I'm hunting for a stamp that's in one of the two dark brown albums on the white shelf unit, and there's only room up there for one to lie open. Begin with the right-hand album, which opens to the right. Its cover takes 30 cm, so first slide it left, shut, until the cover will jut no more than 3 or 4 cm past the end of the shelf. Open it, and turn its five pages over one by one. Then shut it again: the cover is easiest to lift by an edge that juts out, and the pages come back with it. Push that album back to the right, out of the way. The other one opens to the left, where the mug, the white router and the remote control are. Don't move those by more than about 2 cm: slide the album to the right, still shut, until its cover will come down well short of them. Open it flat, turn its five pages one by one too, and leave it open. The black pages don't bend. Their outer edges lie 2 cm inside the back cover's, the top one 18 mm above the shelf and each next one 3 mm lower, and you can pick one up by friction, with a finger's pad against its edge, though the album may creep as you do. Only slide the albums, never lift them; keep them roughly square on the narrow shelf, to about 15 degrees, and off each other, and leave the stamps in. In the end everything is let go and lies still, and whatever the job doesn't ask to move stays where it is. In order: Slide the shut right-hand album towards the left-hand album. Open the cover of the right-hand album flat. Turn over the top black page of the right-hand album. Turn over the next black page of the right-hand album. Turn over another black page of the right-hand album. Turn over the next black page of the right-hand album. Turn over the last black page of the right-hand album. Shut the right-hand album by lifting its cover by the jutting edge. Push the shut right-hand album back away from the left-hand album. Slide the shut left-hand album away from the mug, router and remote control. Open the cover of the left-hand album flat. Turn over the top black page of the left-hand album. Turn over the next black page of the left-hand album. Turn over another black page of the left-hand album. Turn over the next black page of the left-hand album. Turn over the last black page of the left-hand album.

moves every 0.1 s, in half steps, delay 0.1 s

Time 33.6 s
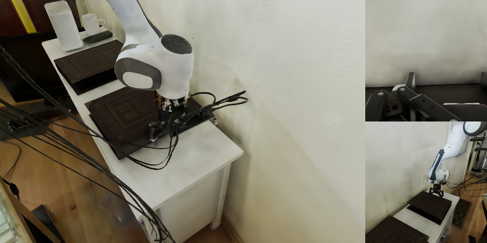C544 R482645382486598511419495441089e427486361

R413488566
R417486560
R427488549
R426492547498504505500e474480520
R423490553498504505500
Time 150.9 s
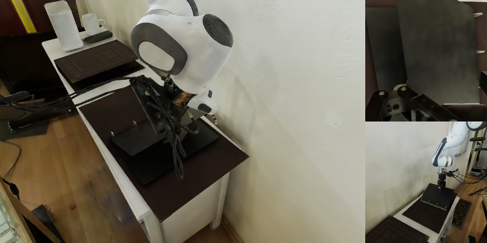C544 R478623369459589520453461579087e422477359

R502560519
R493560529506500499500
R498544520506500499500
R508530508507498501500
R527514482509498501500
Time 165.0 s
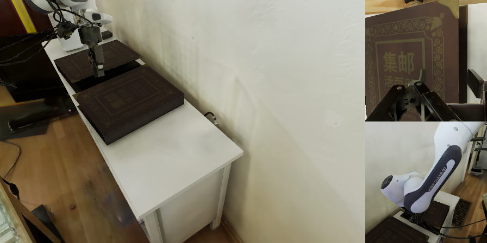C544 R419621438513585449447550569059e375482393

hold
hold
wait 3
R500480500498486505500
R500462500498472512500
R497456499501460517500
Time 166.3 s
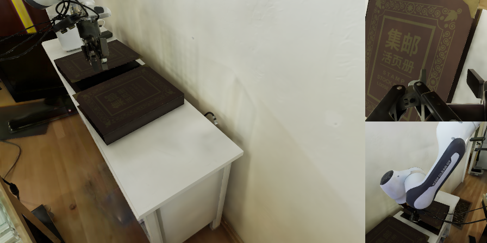C544 R421617441518587453422541548060e376478391

R498490494501452523507
R499490498503452523500
R501488502503452523505
R502488504503452523500
R502488506501452523505
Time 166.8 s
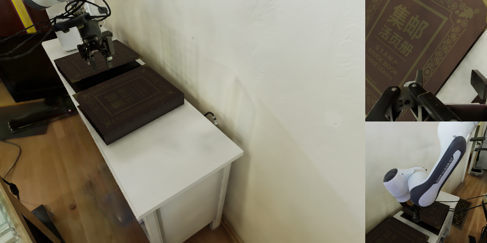C544 R423617444519590460407529521070e379476389

R502490506501452523500
R503492507501452523506
R504494509503452523500
R504494509503450523506
R504494509503450523500
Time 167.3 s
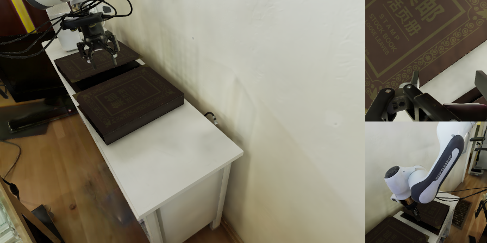C544 R424618447517593466402515491078e384475387

R502496510501450523505
R502496510501452522500
R500498511502452521506
R500500511502452521500
R498504510502454521505
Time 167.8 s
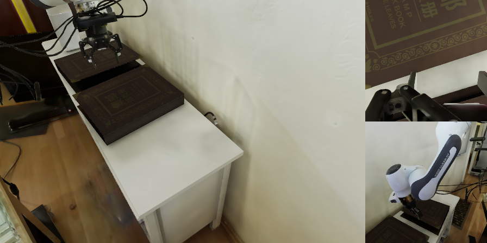C544 R425619450513595472408501461085e388476386

R497508508502454519500
R496520506502468514500
R495530504501482508500
R494536502500492504500
R494534502
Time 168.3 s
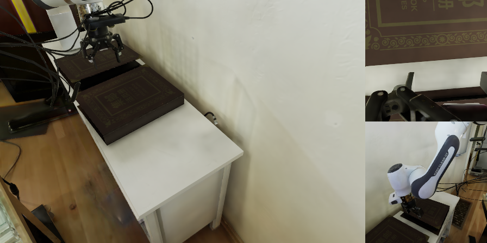C544 R425620452510596475418493442089e392476385

R497530503
R500526504
R500524504
R500524504
R500520504
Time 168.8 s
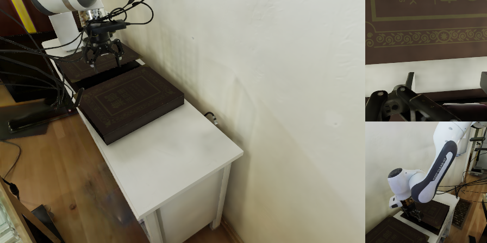C544 R424625452509596475419492442089e393480386

R501514502
R501510502
R501506502
hold
hold
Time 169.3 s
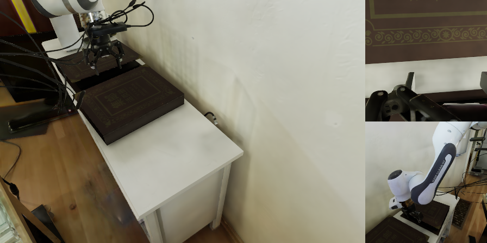C544 R424627452509596475419492442089e393481387

hold
hold
hold
hold
R498520496499496498500
R497542493499492498500
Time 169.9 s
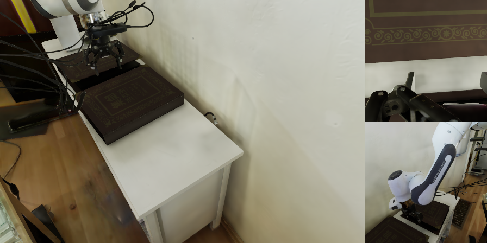C544 R424628452509596475419493441089e393482388

R496556491499494498500
R498560490
R506542489
R511522491
R516506491
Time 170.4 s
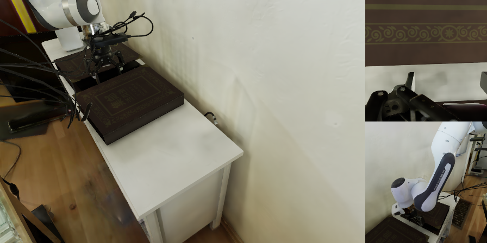C544 R424637450510596475421492439089e393486390

R515496489
R514494487
R513494484
R513494479
R513494475
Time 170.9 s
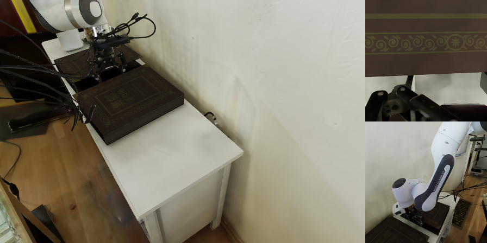C544 R427637449511596475421493439089e394487390

R516494465
R519494459
R528492444501502502500
R537488430499504503500
R551486411498506501500
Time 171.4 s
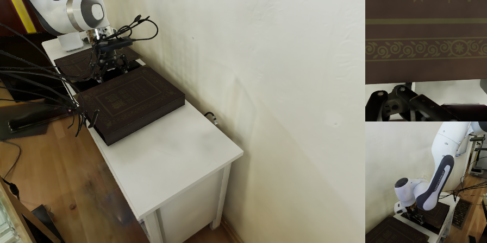C544 R429639447511597477421494439089e396487389

R560484396496506502500
R561482389496506502500
R560480387498508501500
R558478391499508503500
R554478392499508503500
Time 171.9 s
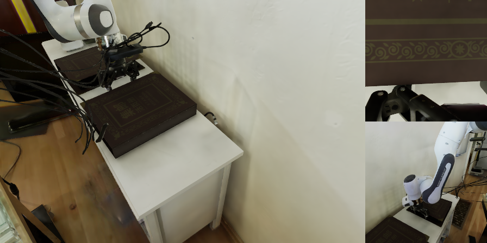C544 R441639433511596476419494441089e401484385

R552478393499506503500
R550478394498506501500
R550478394498506501500
R551478395
R548480399
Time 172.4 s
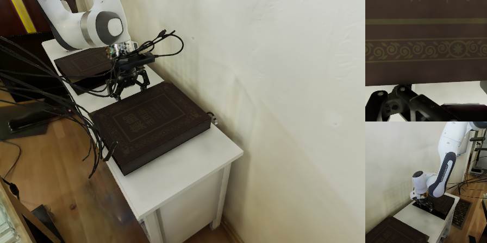C544 R452639418510596476417495444089e406481379

R545480407
R533480420
R527480432
R520480441
R517480447
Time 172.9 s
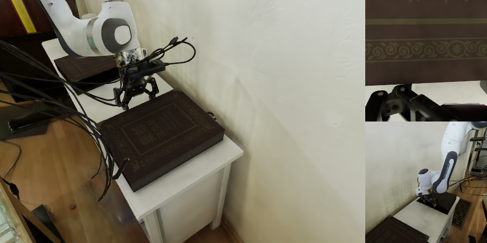C544 R460639406510596475417494445089e411480375

R514480452
R511480459
R509480461
R509480461
R509480461
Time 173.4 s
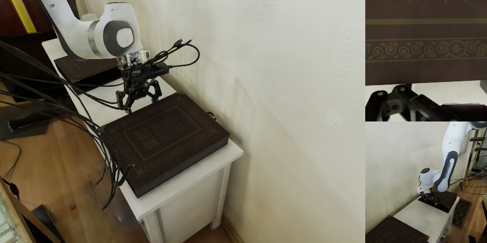C544 R463639402510596475417494444089e412480373

R511480460
R511480460
R507480465
R504480470
R502480473
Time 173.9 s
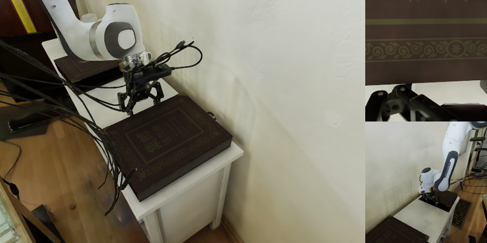C544 R465639399510596475417494444089e413479372

R501482476
R501482476
R501482476
R499482478
R497486484
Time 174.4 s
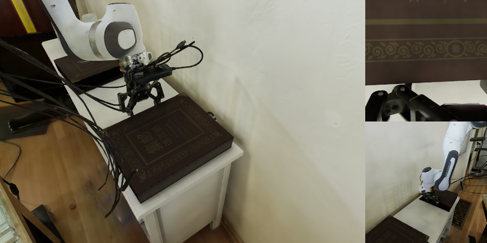C544 R465638398510596475417494444089e413478371

R496492491
R494498496
R494502501
R494504502
R497504503
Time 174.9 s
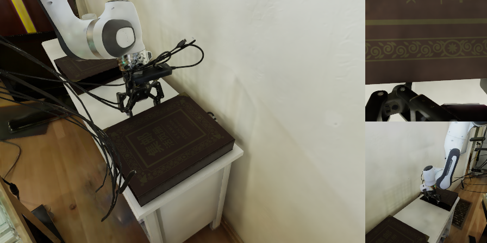C544 R465636395509596475417494445089e413476370

R498504505
R500504504
R500504504
R500504504
R500504504
R500504504
R500504504
R502502504
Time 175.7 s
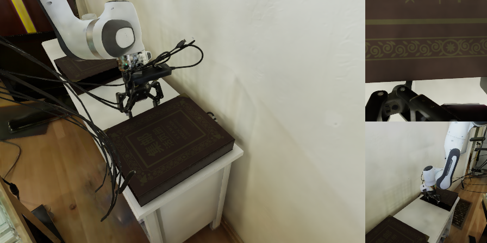C544 R465636396509596475417494445089e413476370

R503502503
R503502503
R503502503
R503502503
R503500503
R505500502
R504498500
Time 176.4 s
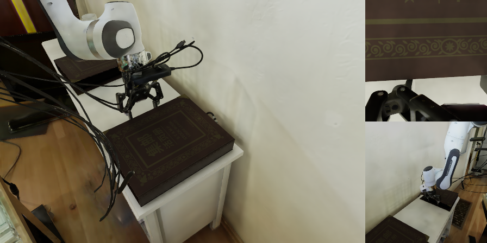C544 R464637396509596475417494445089e413477370

hold
hold
hold
R495456509
R488412518
R472396540504498498500
